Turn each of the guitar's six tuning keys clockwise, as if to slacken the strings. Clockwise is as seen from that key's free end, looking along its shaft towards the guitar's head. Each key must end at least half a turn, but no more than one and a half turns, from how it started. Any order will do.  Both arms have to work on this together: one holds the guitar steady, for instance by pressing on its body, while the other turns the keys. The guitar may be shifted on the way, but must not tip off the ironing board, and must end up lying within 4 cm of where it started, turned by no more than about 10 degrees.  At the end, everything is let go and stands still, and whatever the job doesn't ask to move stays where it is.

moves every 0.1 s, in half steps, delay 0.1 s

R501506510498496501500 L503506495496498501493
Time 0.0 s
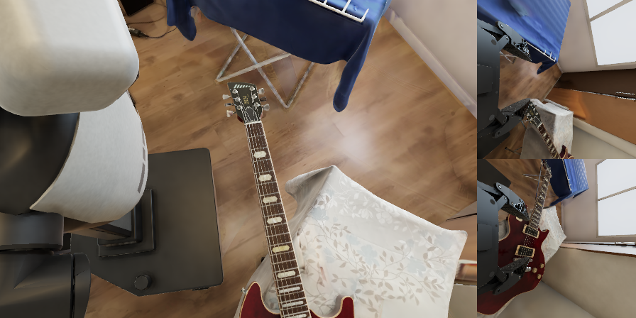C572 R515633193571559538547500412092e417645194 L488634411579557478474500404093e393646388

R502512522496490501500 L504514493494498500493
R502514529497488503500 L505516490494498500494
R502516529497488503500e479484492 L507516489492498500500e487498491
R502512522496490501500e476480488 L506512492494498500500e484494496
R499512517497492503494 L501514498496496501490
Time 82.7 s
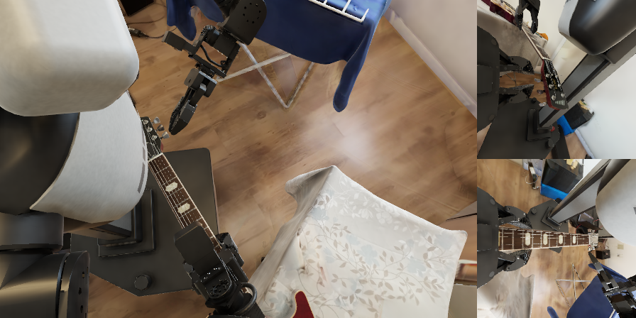C572 R481682259473587542584500554051e459584165 L455695329447538424461568562024e462614413

L490510515535502521500
L488508516533502521500
L488508516533502519500
L486508517533504519500
L486506515533504521500
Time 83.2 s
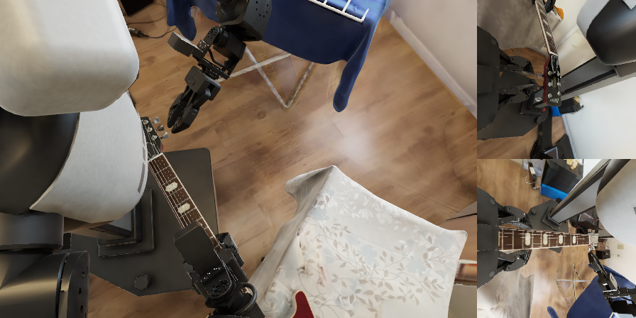C572 R481682259473587542584500554051e459584165 L454697332439549438450538578024e468606411

L488506514533502519500
L489504512520502511500
L490502509518502511500
L492504509523502514500
L492504509520502513500
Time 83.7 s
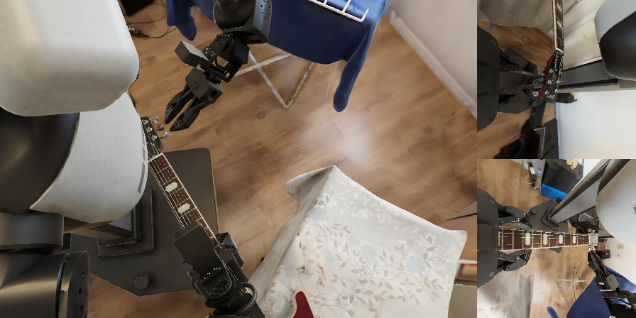C572 R481682259473587542584500554051e459584165 L452698334431552449447512584024e474601408

L493502511518502511500
L493504511518502511500
L494502508517502509500
L492502509515502510500
L493502506513502509500
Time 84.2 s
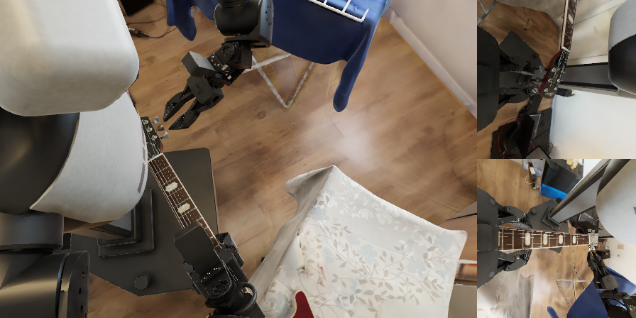C572 R481682259473587542584500554051e459584165 L451699336426552458447494585024e478599405

L494504508512502507500
L495502506512500507500
L495500506512500507500
L495500506511502507500
L495502506511502507500e503504495
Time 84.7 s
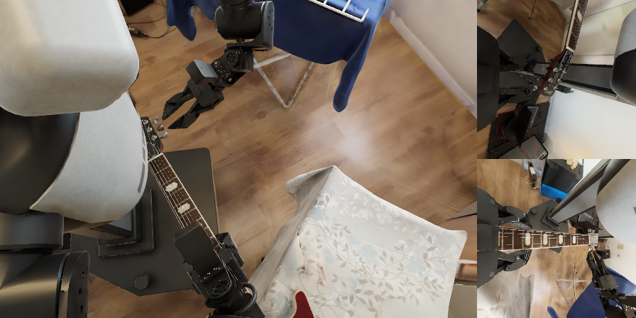C572 R481682259473587542584500554051e459584165 L450699337423552463448482583024e481598403

L496504507511502507500e503504497
L497500503511500507500
L497502503512500507500
L495502506512502507500
L495500506511502507500
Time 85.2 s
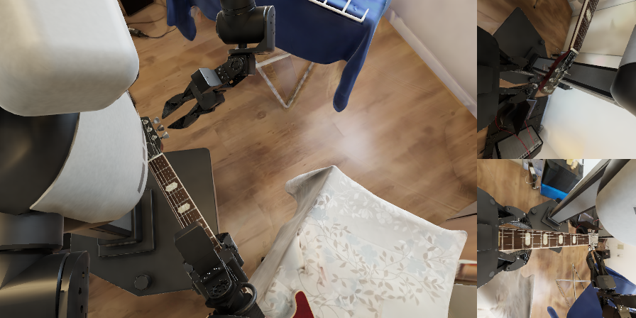C572 R481682259473587542584500554051e459584165 L449700338420551469450470581024e482598401

L495500506511500507500
L497502505507500504500
L499500502
L499500502
hold
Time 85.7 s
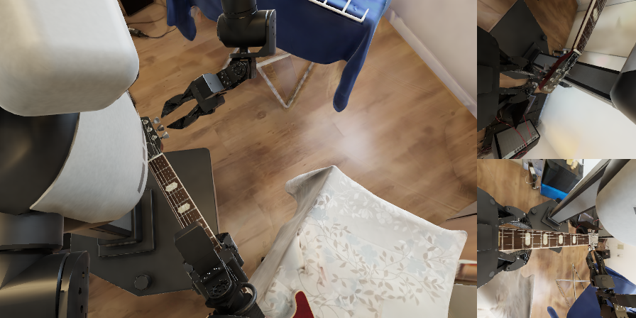C572 R481682259473587542584500554051e459584165 L449700339418549471450465579024e485598398

hold
L497498505513502509500
L496498507525504515500
L498502509528504517500
L497506511530502518500
L494510514530500518500
L489508514530500518500
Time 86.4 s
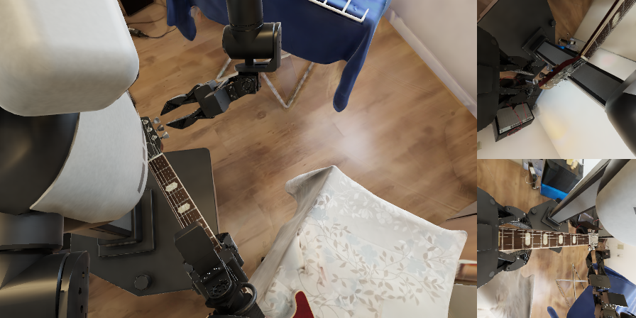C572 R481682259473587542584500554051e459584165 L448700341410541483459439568024e490599390

L491508513530500518500
L493508511528502519500e510526470
L494506508530502518500e508530471
L496504501528500519500
L494504493515500510500
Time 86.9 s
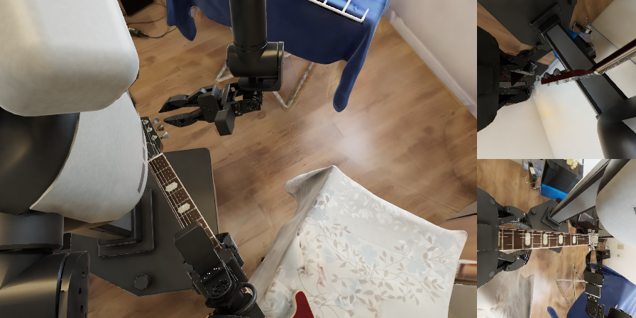C572 R481682259473587542584500554051e459584165 L446701344404528494472416547024e493603383

L489506493
L487500491
L490500495
L492500494e495506510
L491502492e493508511
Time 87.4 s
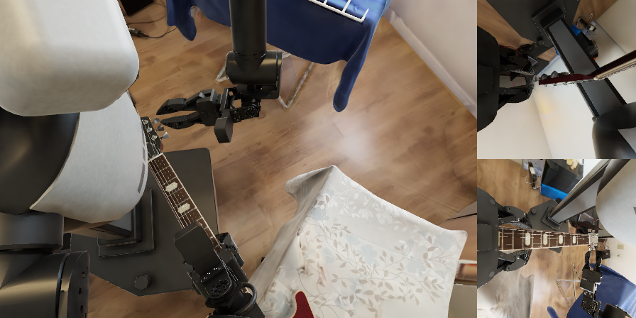C572 R481682259473587542584500554051e459584165 L444702343404528495473415545024e493605381

L489498493
L495500497498500501476
L498500499500500500476
L496498501501500502483
L496498501501502502483
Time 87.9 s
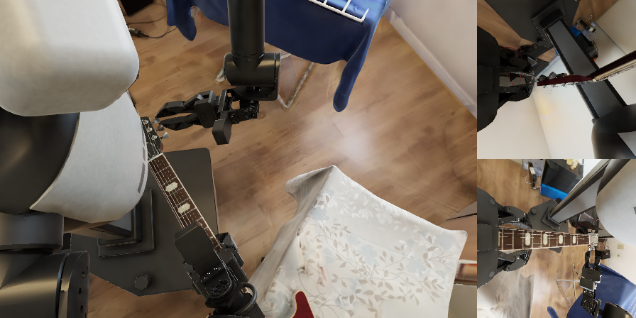C572 R481682259473587542584500554051e459584165 L443702342404528494472415545018e492605383

L498496501501502502483
L498498501488500493490
L498498501475500485490
L498498501470500482490
L498498501470500482490
L498498501470498482490
L498498501470498484490e466494554
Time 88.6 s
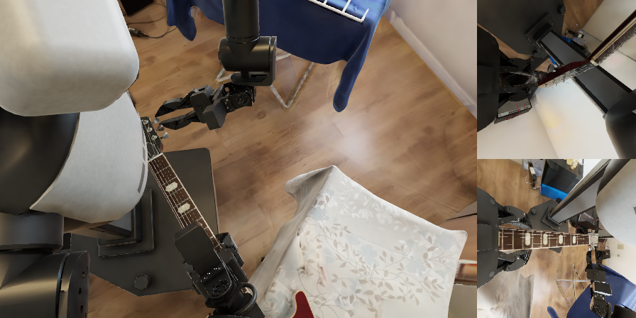C572 R481682259473587542584500554051e459584165 L443702342410541486461435565018e488602392

L498498501470500484490
L498498501470500482490
L498498501470500482490
L498498501470498484490
L498498501470498484490
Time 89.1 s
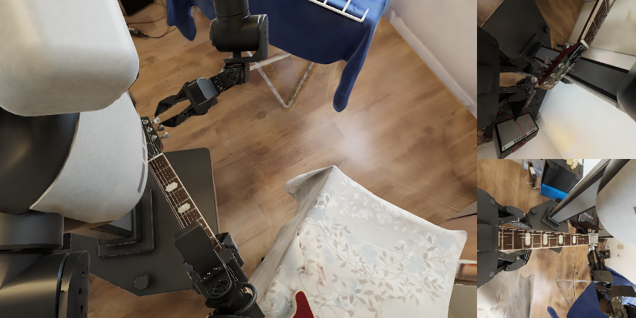C572 R481682259473587542584500554051e459584165 L443702341417549473452463580018e479601403

L498498501470500482490
L498498501470500482490
L498498501470500484490
L498498501470500484490e457516530
L498498501470500482490e456518528
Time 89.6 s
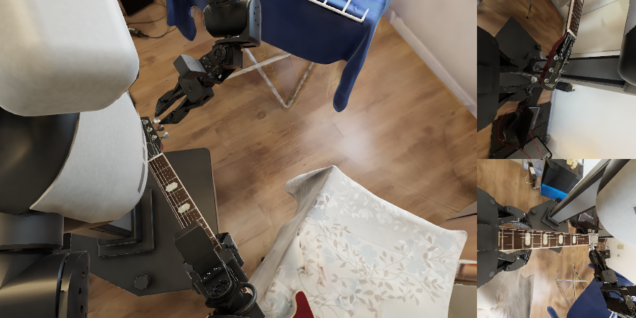C572 R481682259473587542584500554051e459584165 L444702341426553459449494586018e471603410

L498498501483498491514
L498498501496498499507
L498498501498500501505
hold
hold
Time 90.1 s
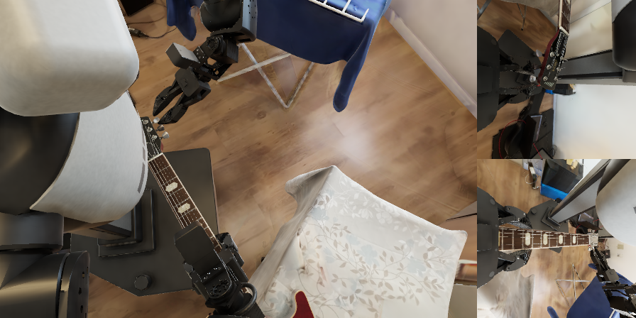C572 R481682259473587542584500554051e459584165 L443702341428553455449503586025e467604413

hold
L504502501505500503500
L507500504510500505500
L507500504510500505500
L505498503510500505500
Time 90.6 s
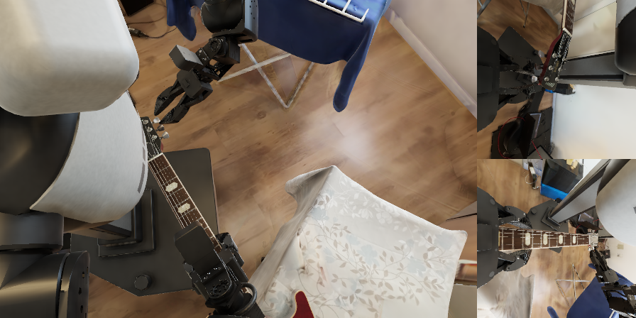C572 R481682259473587542584500554051e459584165 L444702342427553457448497585025e468604412

L503498503508502506500
L505498503507502504500
L505500503507502504500
hold
L502500501506500505500
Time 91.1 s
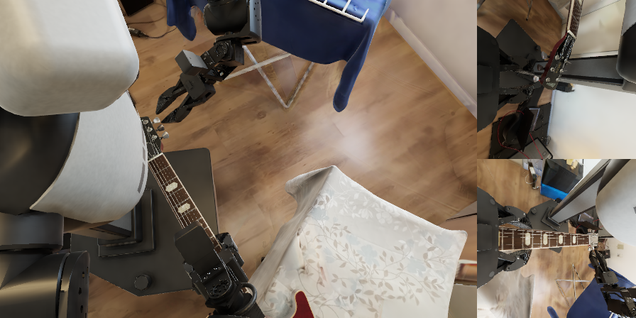C572 R481682259473587542584500554051e459584165 L445702342424552461449490585025e470603411

L506500505510500505500
L507500504512500505500
L507498502512500507500
L502498501511502507500
L502498501510502505500
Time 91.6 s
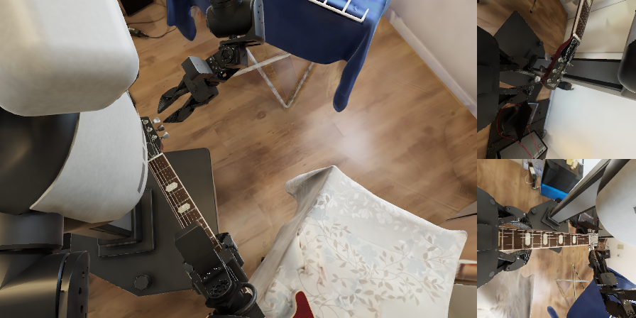C572 R481682259473587542584500554051e459584165 L446702343422551465449479583025e474602408

L502498501520502511500
L501498502528502519500
L500496500531502520500
L500498500530502518500
L500498500530502518500
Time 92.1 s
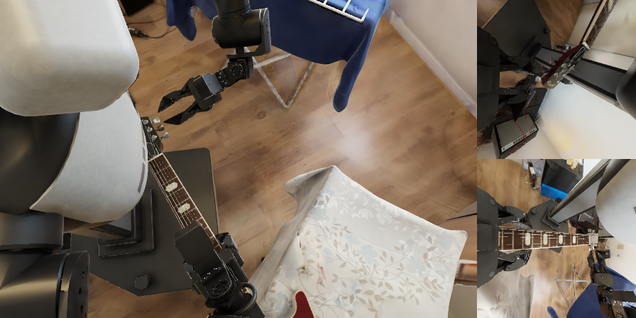C572 R481682259473587542584500554051e459584165 L446702344414546477454452575025e480602401

L500500500531502520500
L501500502533502519500e525516463
L499500502533502519500e522520462
L501500496531500520500
L501502498530502518500
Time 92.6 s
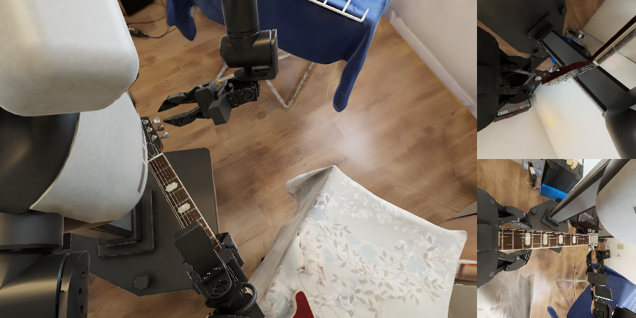C572 R481682259473587542584500554051e459584165 L446701344407534489466425556025e487605392

L499500498530502518500
L499500498531502520500
L500502500518502511500
hold
hold
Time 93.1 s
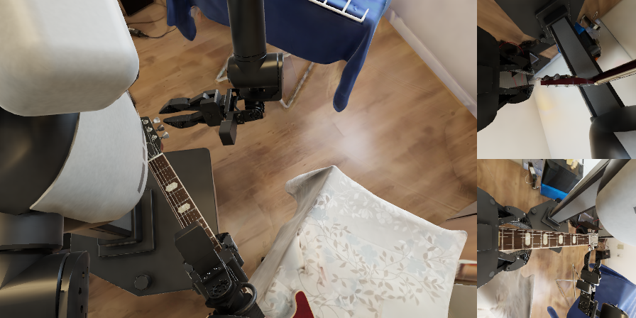C572 R481682259473587542584500554051e459584165 L446701344403525496476412541025e491609382

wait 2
L492500494503500503500
L485500490507500504500
L482500489
L485500490
L490500495499500502476
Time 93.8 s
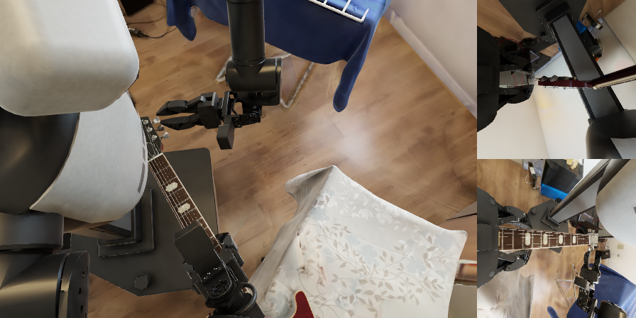C572 R481682259473587542584500554051e459584165 L443702342403523497477410538025e492610381

L495500497499500502476
L498500499500500500483
L498496499500500500494
L498496499500500500494
L498496501498500501494
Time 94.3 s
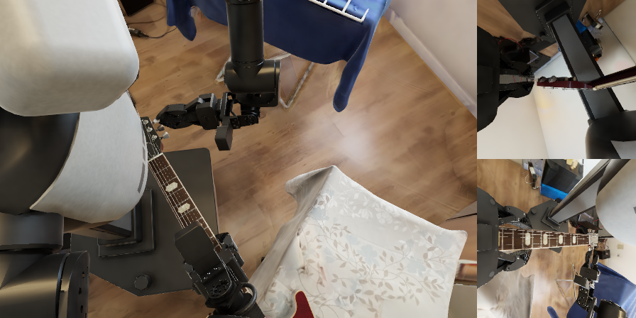C572 R481682259473587542584500554051e459584165 L443702342403523497477410538007e491609382

L500498500485500492494
L499498498473500485494
L499498498467500481494
L499498498467498481494
L499496498467498481494e466486560
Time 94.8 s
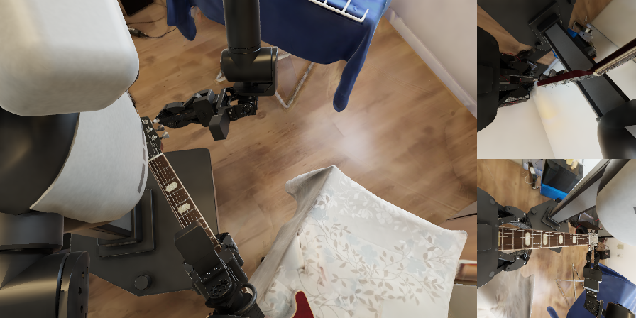C572 R481682259473587542584500554051e459584165 L443702342407534491467424556007e488606390

L499496498467498481494e463490559
L499496498467498481494
L499496498467500481494
L500496500467500481494
L498496501467500481494
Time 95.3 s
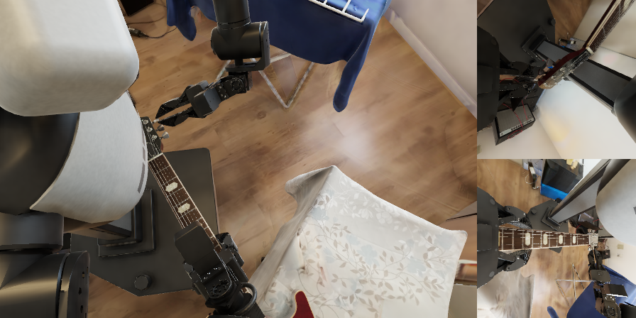C572 R481682259473587542584500554051e459584165 L443703342414547478455452575007e479604402

L498496501468498482494
L498496501466498483494
L498496501465500481494
L498496501467500481494
L498496501468500482494
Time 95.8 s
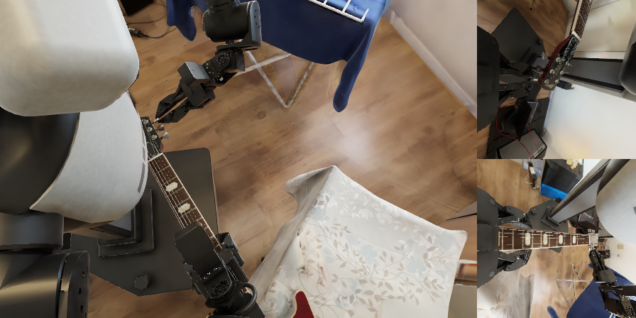C572 R481682259473587542584500554051e459584165 L444703341424553463449485585007e470604411

L498496501468500482494
L498496501467500481494e458518521
L498496501465500481494e460520518
L498496499465500481494
L498496501467500481494
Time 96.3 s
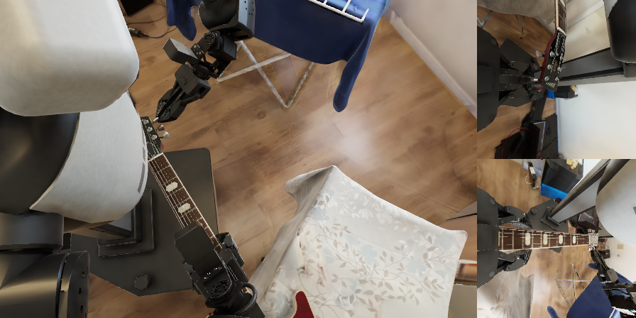C572 R481682259473587542584500554051e459584165 L444703341433552447450521584007e461608415

L498496501468500482494
L496496501466500483494
L496496501465498481494
L496496501468498482494
L498496501468500482494
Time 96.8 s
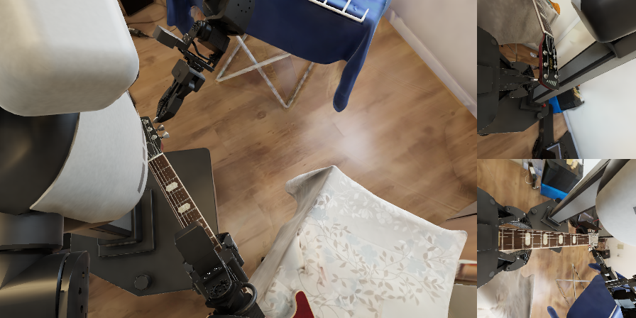C572 R481682259473587542584500554051e459584165 L444702341443546432456553572007e455614416

L496496501468500482494
L498496501468500482494
L498496501467500481494
L496496501467500481494
L496496501468500482494e489498505
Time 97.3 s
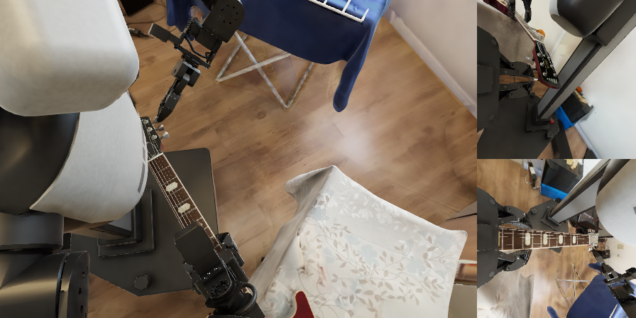C572 R481682259473587542584500554051e459584165 L444702340450533420469580552007e450618417

L496496501468500482494e493498504
L494496502468500482494
L496496501468498482494
L496496501468498482494
L494498502481500491518
